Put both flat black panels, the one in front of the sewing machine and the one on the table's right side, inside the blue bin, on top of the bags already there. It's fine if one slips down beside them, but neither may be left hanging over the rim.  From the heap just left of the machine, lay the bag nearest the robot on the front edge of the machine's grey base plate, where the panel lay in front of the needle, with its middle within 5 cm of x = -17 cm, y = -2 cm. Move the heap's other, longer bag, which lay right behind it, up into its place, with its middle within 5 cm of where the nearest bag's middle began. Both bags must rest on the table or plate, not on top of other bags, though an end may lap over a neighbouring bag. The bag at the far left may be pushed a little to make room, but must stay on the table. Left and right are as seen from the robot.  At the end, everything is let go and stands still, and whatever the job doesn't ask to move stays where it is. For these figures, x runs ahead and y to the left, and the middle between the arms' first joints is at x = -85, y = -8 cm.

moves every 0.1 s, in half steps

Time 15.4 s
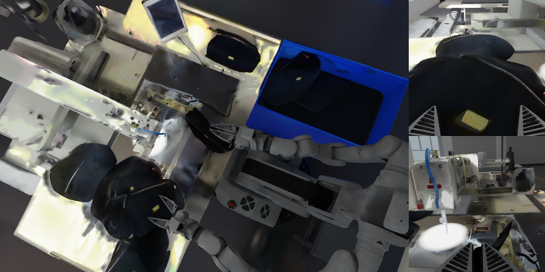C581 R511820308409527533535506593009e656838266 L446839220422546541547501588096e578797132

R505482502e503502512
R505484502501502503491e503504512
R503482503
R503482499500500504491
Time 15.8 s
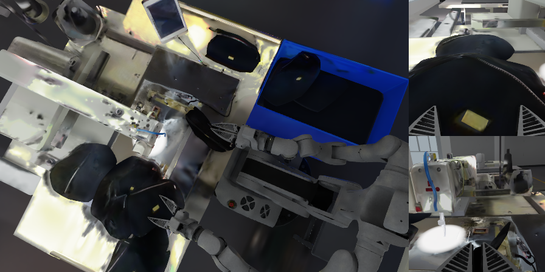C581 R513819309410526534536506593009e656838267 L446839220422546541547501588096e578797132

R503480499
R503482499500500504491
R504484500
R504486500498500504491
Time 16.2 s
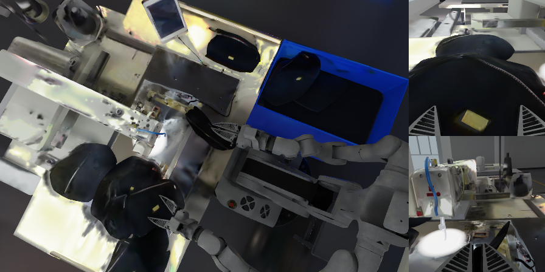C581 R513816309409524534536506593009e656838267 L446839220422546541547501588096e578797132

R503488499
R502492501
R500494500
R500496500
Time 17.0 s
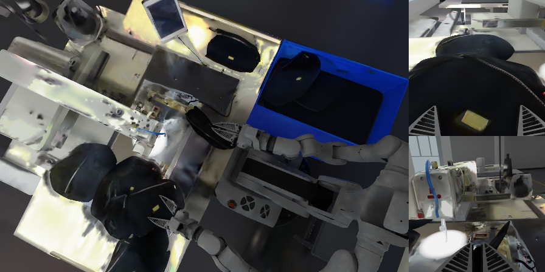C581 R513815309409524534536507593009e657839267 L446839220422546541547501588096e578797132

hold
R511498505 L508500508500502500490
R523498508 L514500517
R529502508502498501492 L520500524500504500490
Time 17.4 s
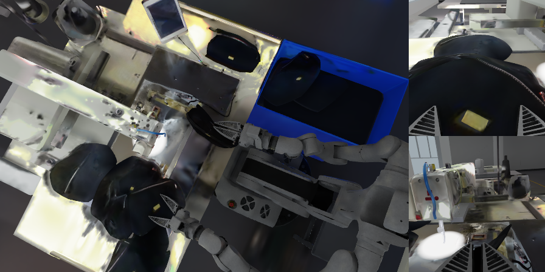C581 R516814310409523534536507593009e658839268 L447839222422546542548501588096e578797132

R528506506 L520502524501506498490
R524506506 L518504519
R524504504 L520504520
R526504505501496498492 L522504520498504499490
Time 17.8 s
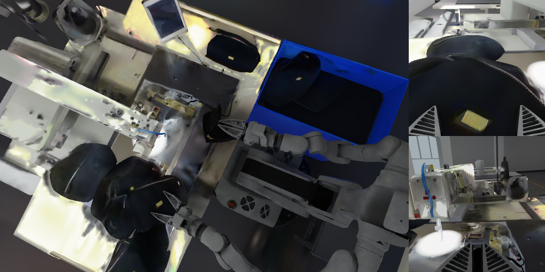C581 R521814312409522534536507593009e662841269 L450839225423546544550500587096e578798132

R528506506e522508520 L524506526
R528506506 L523506523500504500490
R530506511 L524506526
R531506509501498498492 L522504525500504500490
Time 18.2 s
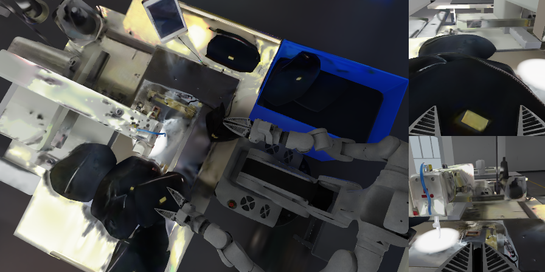C581 R527814314408522532535506594009e667842272 L454839230424546546552500585096e579799132

R529506504 L522502525
R525506502 L521504522498504499490
R525506502501496498492e523506521 L523506523499506497490
R528506506e526506525 L523504523
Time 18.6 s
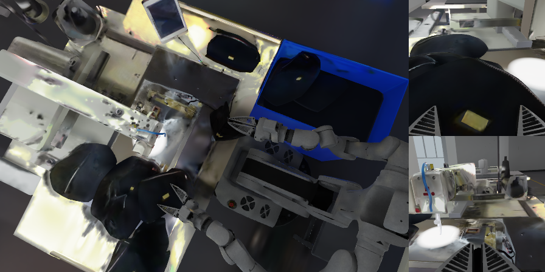C581 R531814315407523530533507594009e670843274 L457839234425546548554500584095e579800132

R531504514 L522502525500504500490
R529504508 L522504525
R528506506501496498492 L522506525498504499490
R529506504e530504522 L523504528
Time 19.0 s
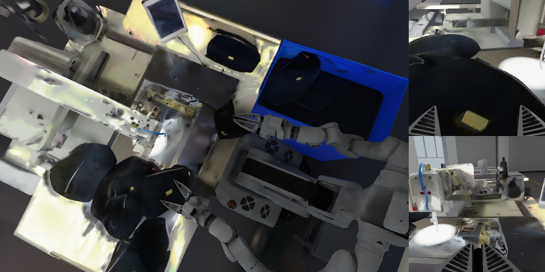C581 R538814318407523530532506595009e675844277 L461839238426546550556500583095e579801133

R529506504 L522502525500506500490
R526504509 L520500524
R525502507500498500492 L519502521500504500490
R526504505e532500521 L520500524
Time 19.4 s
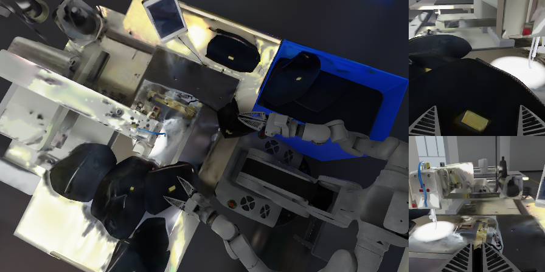C581 R543815319407523529531506595009e680844279 L465839243428546552558500581095e579802134

R528504506501496498492e535500524 L522502525498504499490
R530502511 L524504526
R528502506 L522500525500504500490
R527506503501496498492 L524500526500506500490
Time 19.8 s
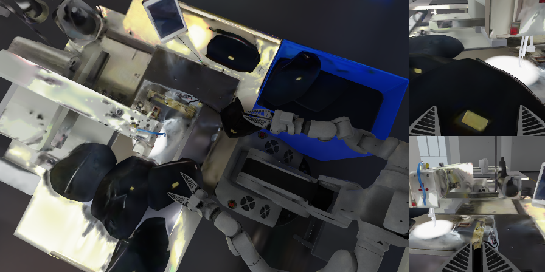C581 R548814322407523528530505595009e685844282 L468839247429546553560500580095e579803135

R527506503e547496523 L522502525
R527506503e548494525 L520504524498504499490
R528502510 L522502525500504500490
R527504508502498501492 L522498525500504500490
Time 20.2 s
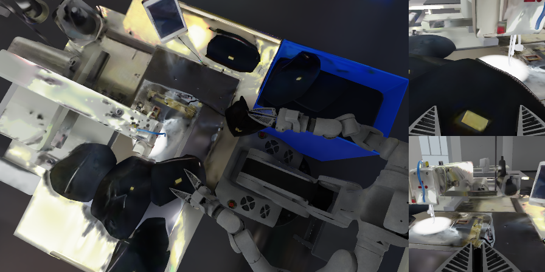C581 R554815323407523528529504596009e692843286 L472839251430546555562500578095e579804136

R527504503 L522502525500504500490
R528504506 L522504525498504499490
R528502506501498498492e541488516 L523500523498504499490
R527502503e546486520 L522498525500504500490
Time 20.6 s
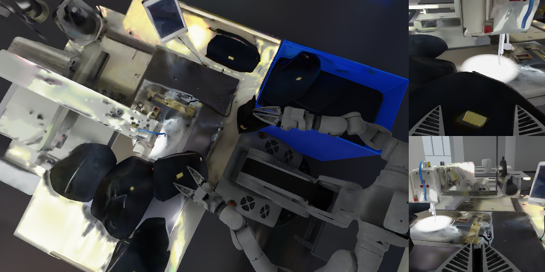C581 R560815325406523526527504596009e701841288 L476840256432546557564500577071e579805137

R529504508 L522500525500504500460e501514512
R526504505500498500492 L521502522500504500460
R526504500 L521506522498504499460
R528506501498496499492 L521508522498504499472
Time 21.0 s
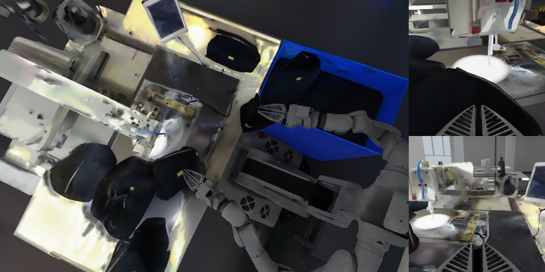C581 R566815327406523525527503596009e709839289 L480840260434546559566500575002e579807139

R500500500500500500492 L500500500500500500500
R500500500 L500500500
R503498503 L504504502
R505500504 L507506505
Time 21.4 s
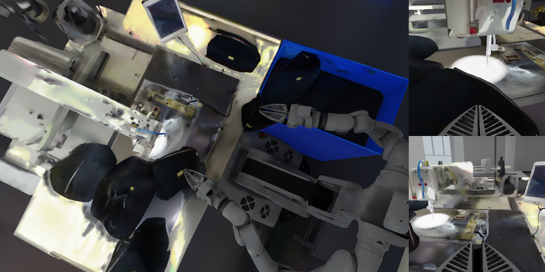C581 R566815327406523526527503596009e710839289 L480839261433546559566499575000e579807139

L502504501
hold
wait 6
R511500505500498500492 L498500499500500500540
R523500508 L496502498500496500540
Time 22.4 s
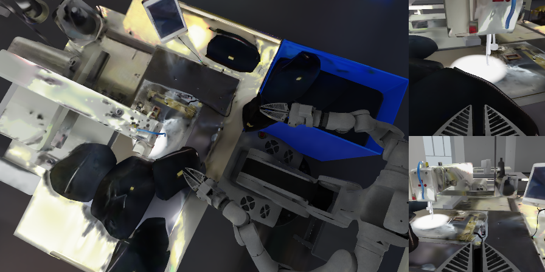C581 R568814328406523525527503596009e712839289 L480840260433546558565500576022e579808140

R528504506498496499492 L496502500500494500540
R529506504 L497502501500496500540
R528508501499496497492 L497502501498496499540
R519506497e535484500 L496502498498496499540
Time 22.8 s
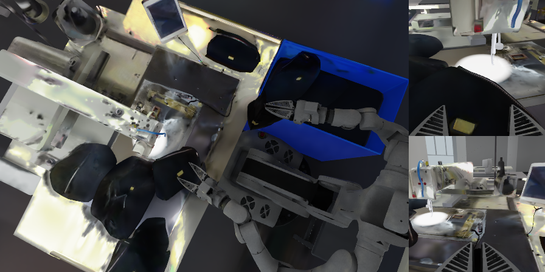C581 R573814330406523524525503597009e718836288 L479840260431546555563500578082e579809141

R519506497e538482499 L497500501501498498540
R525506502 L497500501501496498530
R529510499 L496498498500496500515
R529508499498496499492 L497498501500498500505
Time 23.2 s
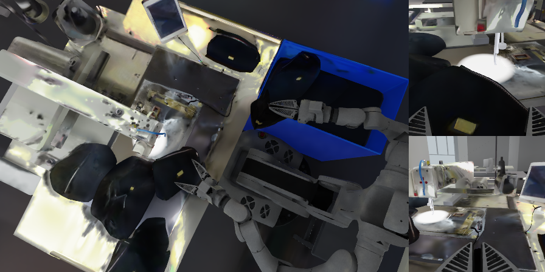C581 R577815331406523523524503597009e724833287 L479841260430546554561500579118e579810142

R529508504 L497500501500496500500
R530510507 L496500500
R530510507499500497492 L497498501500498500500
R529508504e538476493 L496498498500496500500
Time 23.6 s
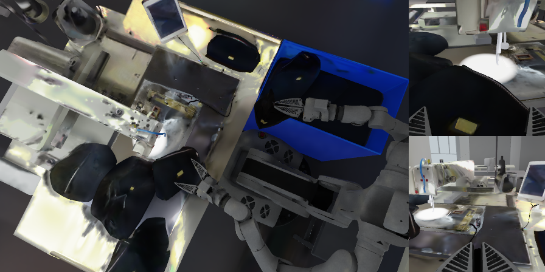C581 R583815332405524522523502597009e731830283 L478841260429546552559500581118e579811143

R528506501499498497492e539472491 L496498500
R529510498 L497500501500498500500
R529510499 L496500500500496500500
R530510502499498497492 L496500500
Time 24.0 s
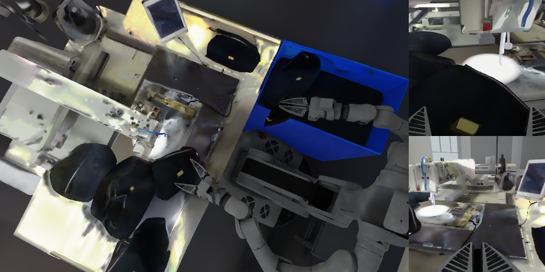C581 R590816333405525521522502598009e738825280 L478841260427547550557500582118e579812145

R530508502 L496498500500496500500
R531510503 L495498498
R531510505e533470480 L496498500500496500500
R529508504499500497492e532470486 L496498500
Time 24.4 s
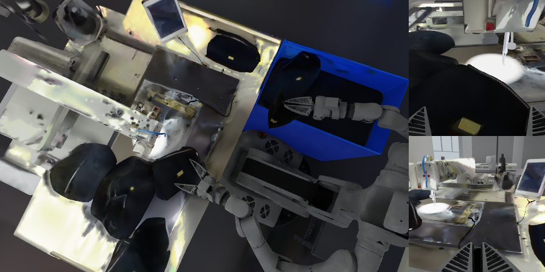C581 R595817334405525520521501598009e743821276 L477842259426547548554500584118e579813146

R530510502 L497498501500496500500
R529510499 L496500498
R531510503497500497492 L496500500500498500500
R533510506e525472483 L494500499500496500500
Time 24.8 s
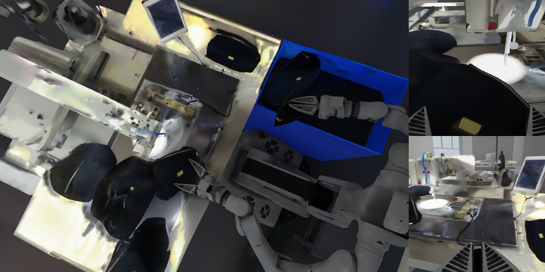C581 R601818334406527520521501598009e748816272 L477842259425547546552500585118e579813147

R530510500 L494498499
R530510500498498499492 L496498500500496500500
R531510505 L494498499
R530510507499500497492 L495498502
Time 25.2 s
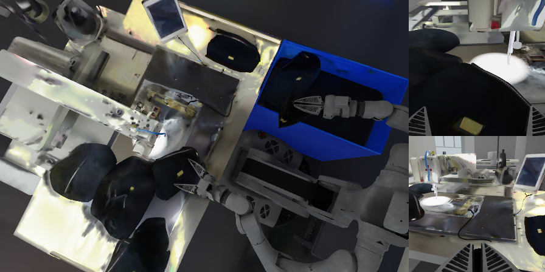C581 R607819334406528519520501598009e752812267 L476843259424547545551500586118e579814149

R531508505 L496496500500496500500e504512511
R531508503499500497492 L496496500e507514514
R533510506e519470482 L499502502500498500500
R533510506499500497492e517470481 L500506500
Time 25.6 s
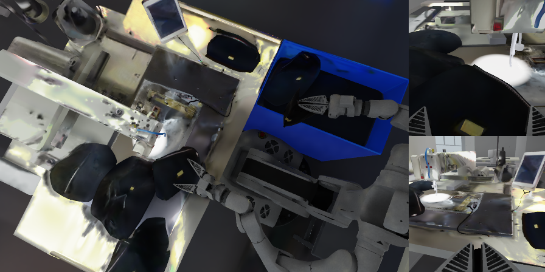C581 R612820335406529518519501598009e754808263 L475842259423547543549500587118e579816151

R533510504 L496504498500496500500
R531510505499500497492 L496502498
R531510505 L496500500502496501500
R531508505499502497492 L495500498
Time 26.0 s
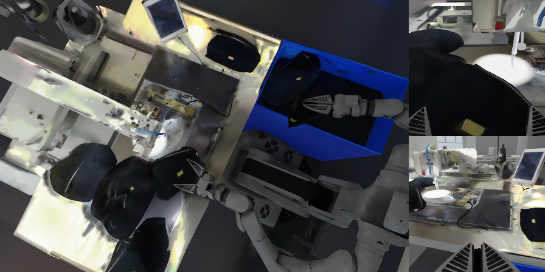C581 R618821335406531518519501598009e756804258 L475843259422547542548500588118e580816152

R531508505 L496502498500496500500e508516517
R531508503499500497492e496500479 L495502498e508518521
R533508506e492504479 L499508502501496498500
R532510507497502497492 L500508500
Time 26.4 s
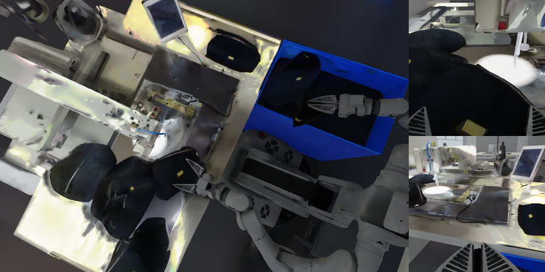C581 R624822335407532517518501598009e756803254 L474843259421546541546500589118e581819154

R530508507 L496506498500496500500
R530508502 L495504498
R531506503499500497492e490508478 L496502498500496500500
R531508505e487512481 L495500498e507514518
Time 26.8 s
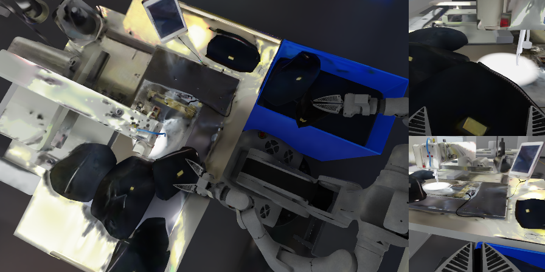C581 R629823336407534517518500598009e755802251 L474844259421547539544500590118e581819155

R529508504 L496500498500496500500e509516519
R531510505 L502510501
R533508506499500497492 L498508499
R533508506e492506488 L496506498500496500500
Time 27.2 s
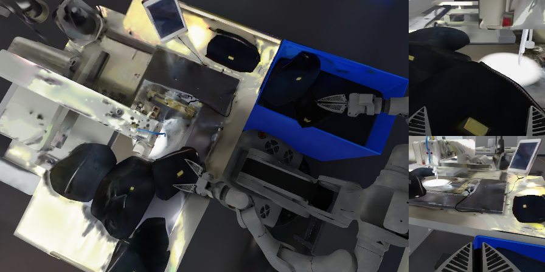C581 R635825336408535517518500598009e754801247 L474845259420547538543501590118e582821157

R530508502e487512485 L498504499
R531510505499502497492 L498504499
R531508505 L496504498e510514517
R529508504 L496504498500496500500e511516520
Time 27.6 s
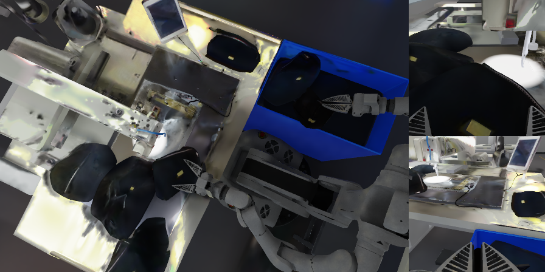C581 R641826336408536516518501598009e753802244 L473845259419546537542501591118e583822158

R531510505e491506490 L503510503
R531512505499502497492e491510492 L500510500
R527510508 L497506497
R528512506 L496504498
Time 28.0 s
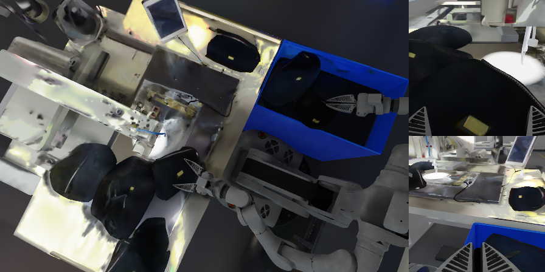C581 R647829337409538517518501598009e751803242 L473847259419546536541501591118e584823160

R530512507499500497492 L496504498
R529512504 L496504498e510510513
R529512504 L497506497e510512513
R527512503501502498492 L504510502
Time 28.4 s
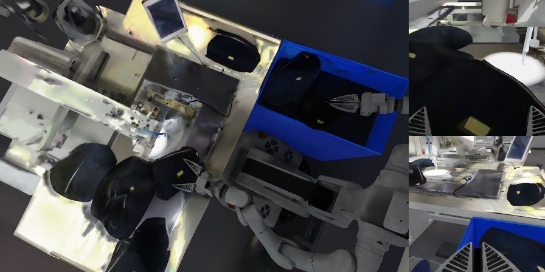C581 R652831338409539517518500598009e751802241 L472847259419546536541501591118e585824161

R526516505 L503508499
R524520504499502497492 L499508497
R524522506 L498508499
R523520503498502499492 L498506499
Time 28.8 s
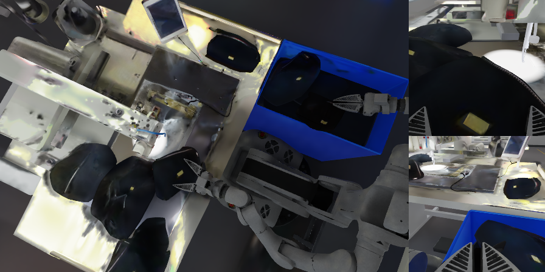C581 R657834339410540518519500598009e751802240 L473849259419546536541501591118e585825161

R523520503 L498504499
R523522503498504499492 L496506498
R522522505e505486493 L496506498
R520518504e508484497 L497504497
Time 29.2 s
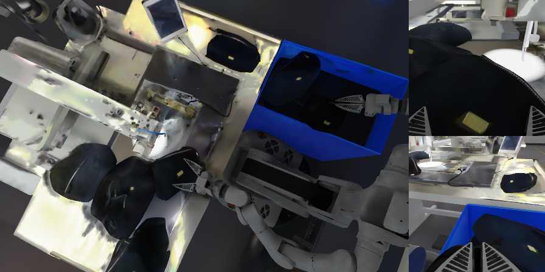C581 R661838339411541519521500598009e751801238 L472849259419546536541501591118e585825161

R517522505501502498492 L497504497
R511524505500504500492 L497506497e507508510
R512528507 L497506497e507508510
R511528509498506499492 L502510501
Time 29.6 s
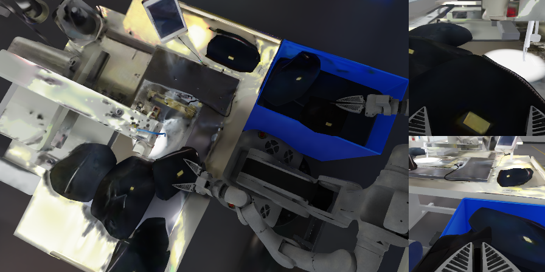C581 R665843340412542521523500597009e750801238 L472850259419546536541501591118e586826161

R509526508e501496498 L500508500
R509526508500504500492e503496499 L498508499
R512530507 L498508499
R512528507500504500492 L499508497
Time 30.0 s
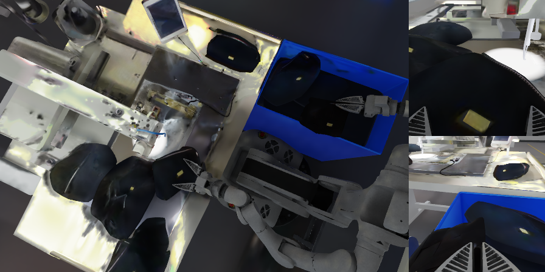C581 R667848342412542522525500597009e750801238 L472851259419546536541501591119e586826161

R509526508500506500492 L501506498
R509526510 L501506498
R510526513499504502492e504500506 L501506498
R509526515499504502492e505500509 L501506498
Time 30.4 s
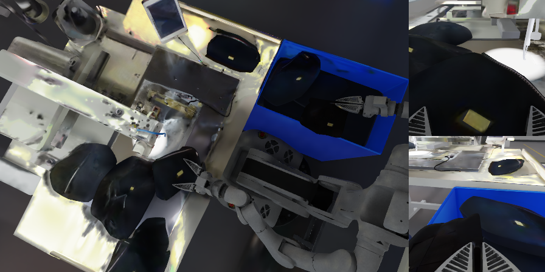C581 R669854344413542525528500596009e749803238 L472851259419546536541500591119e586826161

R510524513498504499492 L499504497
R509524515498506499492 L499504497
R507528514 L501504498
R508526512
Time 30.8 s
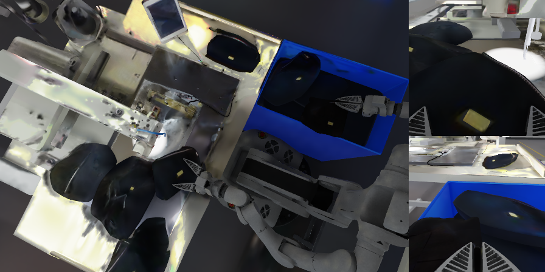C581 R671859347414543528531500595009e749804239 L472851259419546536541500591119e586826161

R506522516499504502492 L501502498498500499460
R505520518499504502492 L501502498498500499460
R508520521500504500492e504504511 L500504496498500499460
R508520521500504500492e503502512 L501506498498500499460
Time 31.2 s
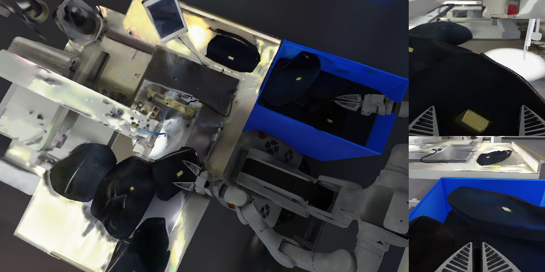C581 R673863350415543530533500594009e748806241 L472851259419546536541500591100e586826162

R509520519500504500492 L501504498498500499460
R510520522502506501492 L501504498498500499460
R509522524 L501504498
R505516518499504502492 L501504498
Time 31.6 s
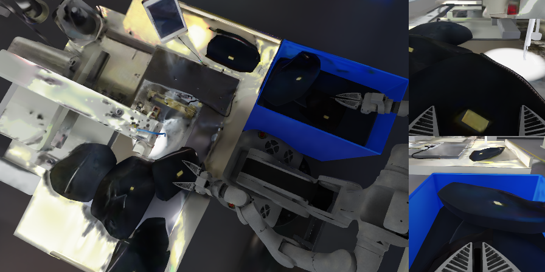C581 R675866354416543532536500593009e748808243 L472851259419546536541500591100e586826162

R504514517 L501504498
R506516520500504500492 L501504498
R507516523e504504517 L501504498
R509516524500504500492e504506517 L501504498
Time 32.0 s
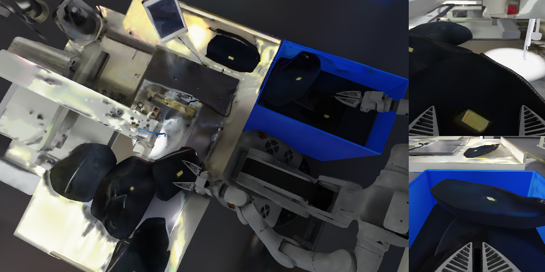C581 R677869357416543534537500593009e748810245 L472851259419546536541500591100e586826162

R509516524 L501504498
R508516526499504502492 L501504498
R506514527499504502492 L501504498
R504508517 L501504498
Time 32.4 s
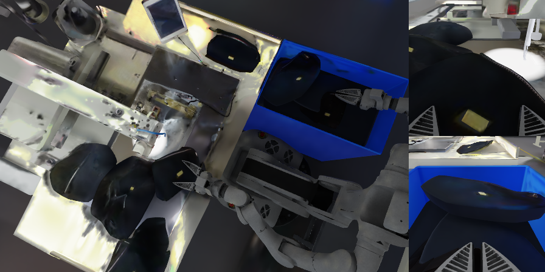C581 R679873362417544535539500592009e747812249 L472851259419546536541500591100e586826162

R505508518 L501504498
R508514521502504501492 L501504498
R507516525 L501504498
R508518526 L501504498
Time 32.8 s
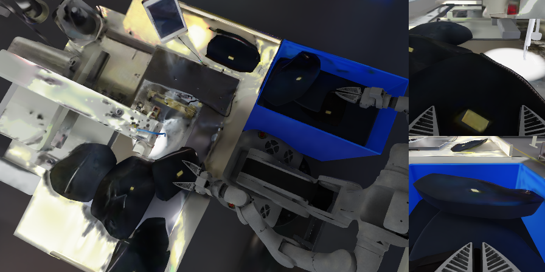C581 R681875365418543537541500591009e747814251 L472851259419546536541500591100e586826162

R508518526500502500492 L501504498
R505512518 L501504498
R505512518 L501504498
R507518518500502500492 L501504498
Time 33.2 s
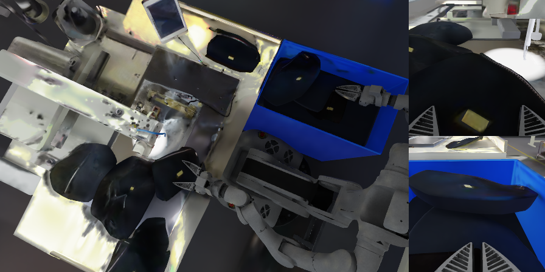C581 R682878369418543538542500591009e746816254 L472851259419546536541500591100e586826162

R508520521 L501504498
R508520521 L501504498
R507520523 L501504498
R504514515 L501504498
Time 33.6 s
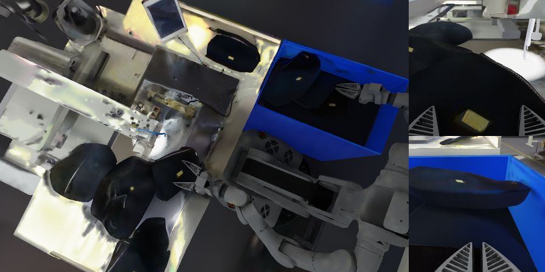C581 R684882373419543539543500590009e744819259 L472851259419546536541500591100e586826162

R504516515498500499492 L501504498
R508520517 L501504498
R509522519 L501504498
R508520521501502498492 L501504498
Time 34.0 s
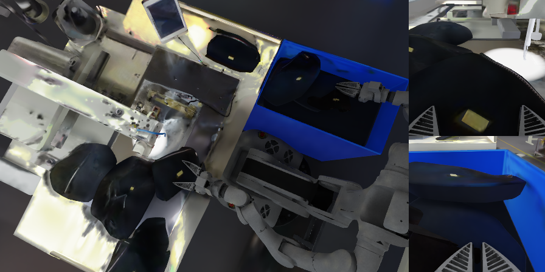C581 R686886376419544538543501590009e743821263 L472851259419546536541500591099e586826162

R507520523e500502524 L501504498
R504512517e503498519 L501504498
R500504509500500500540 L501504498
R501500503499500502540 L501504498
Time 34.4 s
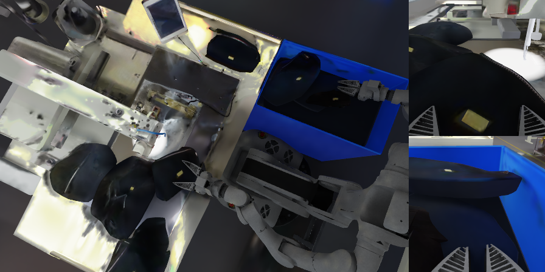C581 R687888379419545539543500590030e743821266 L472851259419546536541500591099e586826162

R499500502499502502530 L501504498
R497500501499502502506 L501504498
L501504498
L501504498
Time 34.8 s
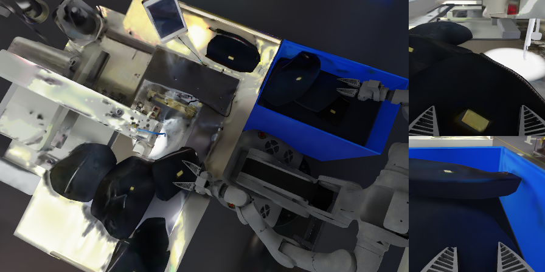C581 R687888379419544539543500590047e743821266 L472851259419546536541500591099e586826162

L501504498
R497490501 L501498498
R496478500 L503490499
R496470500 L503486499
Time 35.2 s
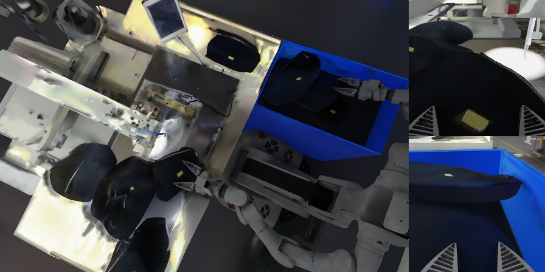C581 R686885379419544539544501590047e744820265 L472851259419547535541501591099e586826162

R499468502 L502480501
R500478500 L501480503
R497480501 L500478504
R497474503 L498476505
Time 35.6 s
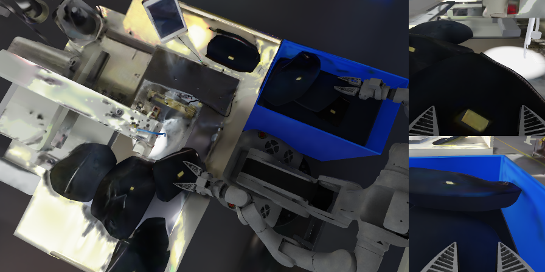C581 R685880379419544539544501590047e746818263 L473850258419548535541502591099e586826162

R497468503 L498474505
R496470500 L498472505
R496470500 L498472504
R495470502 L498472504
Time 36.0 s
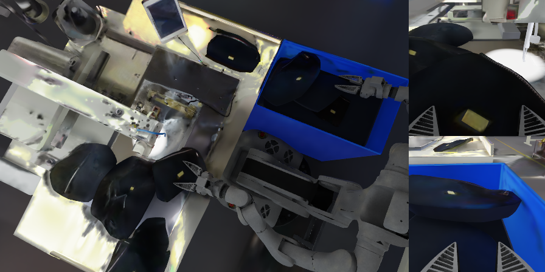C581 R683875379419544539544501590047e748816262 L473848258419548535541502591099e586825163

R495472502 L498474505
R497474501 L498474505
R497474501 L498476504
R497476503 L498476504
